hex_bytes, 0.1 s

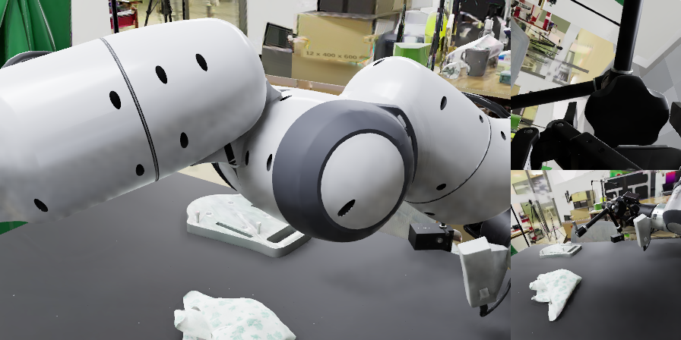R 304 357 846, -42 -19 88, -31 -89 -34, 85. Camera 566, 0 38 93, 100 0 0

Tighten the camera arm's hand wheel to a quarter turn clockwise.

7FF805801800800800789
